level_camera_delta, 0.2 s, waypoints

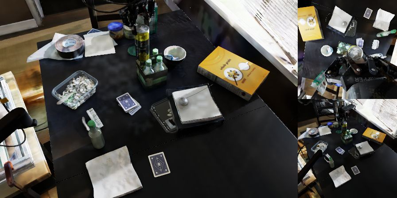R -32 511 724, 11 98 -15, -78 -1 -63, 56. Camera 844, 0 79 61, 100 1 0

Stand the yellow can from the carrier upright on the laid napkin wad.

R480502465505511501460
